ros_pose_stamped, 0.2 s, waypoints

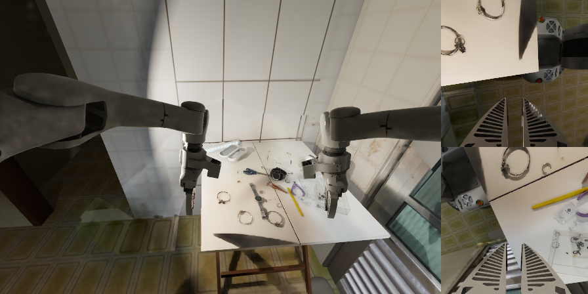R 467 -375 103, -18 -17 -97, 95 -30 -13, 29. L 482 135 98, -22 10 -97, -97 2 23, 29. Base. Camera 48 26 648, 84 0 -54, 0 -100 1
right_pose: {position: {x: 0.4675, y: -0.3747, z: 0.1032}, orientation: {x: 0.795, y: 0.593, z: -0.125, w: 0.014}}
right_gripper: {position: 0.0286}
left_pose: {position: {x: 0.4816, y: 0.1348, z: 0.0978}, orientation: {x: 0.691, y: -0.712, z: -0.116, w: 0.045}}
left_gripper: {position: 0.0287}
base: {forward: 0.0000, left: 0.0000, turn_left: 0.000}

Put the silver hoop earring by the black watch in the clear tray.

right_gripper: {position: 0.0295}
left_pose: {position: {x: 0.4815, y: 0.1351, z: 0.0977}, orientation: {x: 0.691, y: -0.712, z: -0.117, w: 0.045}}
left_gripper: {position: 0.0294}
base: {forward: 0.0094, left: -0.0027, turn_left: 0.012}
